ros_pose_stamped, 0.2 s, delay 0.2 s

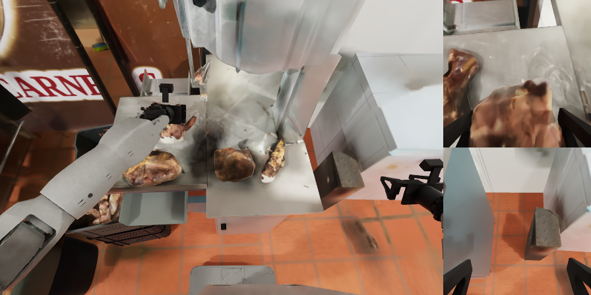R 413 -500 233, 76 3 -65, 4 -100 0, 89. L 699 248 216, 69 -4 -72, -7 -100 -1, 78. Base. Head 0 61. Camera 160 59 890, 49 0 -87, 0 -100 0
right_pose: {position: {x: 0.4130, y: -0.5004, z: 0.2333}, orientation: {x: -0.907, y: -0.016, z: -0.420, w: 0.009}}
right_gripper: {position: 0.0891}
left_pose: {position: {x: 0.6985, y: 0.2483, z: 0.2160}, orientation: {x: 0.926, y: -0.034, z: 0.375, w: 0.010}}
left_gripper: {position: 0.0778}
base: {forward: 0.0000, left: 0.0000, turn_left: 0.000}
head: {pan: 0.000, tilt: 1.058}

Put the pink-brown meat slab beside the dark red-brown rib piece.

right_pose: {position: {x: 0.4128, y: -0.5002, z: 0.2333}, orientation: {x: -0.907, y: -0.017, z: -0.420, w: 0.010}}
right_gripper: {position: 0.0889}
left_pose: {position: {x: 0.7668, y: 0.2579, z: 0.1684}, orientation: {x: 0.943, y: 0.067, z: 0.326, w: -0.024}}
left_gripper: {position: 0.0380}
base: {forward: -0.0001, left: 0.0000, turn_left: 0.000}
